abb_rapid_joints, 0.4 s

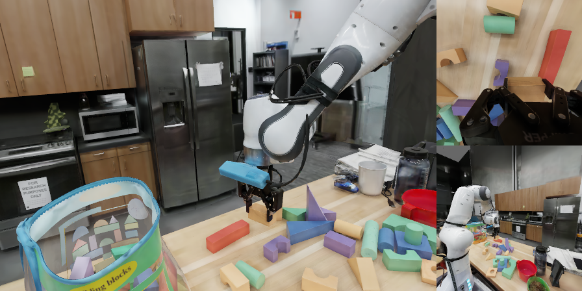R joints -2 18 20 -126 -10 145 104, 535 174 114, 2 3 -100, 98 18 3, 70. Camera 32 635 531, 80 -53 -28, -57 -82 -7
MoveAbsJ [-2.2,17.7,19.8,-126.1,-9.8,144.8,104.3], vmax, fine, tool0;
g_MoveTo 70.3;

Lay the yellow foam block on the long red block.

MoveAbsJ [2.5,27.9,17.5,-111.0,-13.4,137.9,107.7], vmax, fine, tool0;
g_MoveTo 29.9;
